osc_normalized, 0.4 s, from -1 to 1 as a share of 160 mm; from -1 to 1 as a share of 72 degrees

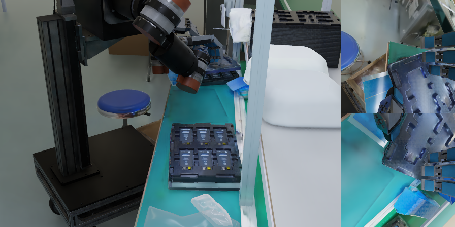R 470 -119 97, 2 -25 -97, -90 42 -13, 69, tips -99 -48 145, -125 -149 145, -85 -147 140, -58 -163 136. L 525 118 95, 13 21 -97, 99 0 13, 69, tips -103 53 142, -124 154 144, -83 149 140, -51 155 133. Base. Camera -694 -1698 872, 47 75 -47, 84 -54 0

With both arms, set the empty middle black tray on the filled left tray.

[0.015, 0.005, -0.013, -0.001, -0.001, -0.020, 0.06, 0.000, 0.000, 0.000, 0.000, 0.000, 0.000, 0.000, 0.000, 0.000, 0.000, 0.000, 0.000, 0.051, -0.003, -0.012, 0.001, -0.002, -0.019, 0.07, 0.000, 0.000, 0.000, 0.000, 0.000, 0.000, 0.000, 0.000, 0.000, 0.000, 0.000, 0.000, 0.000, 0.000, 0.001]
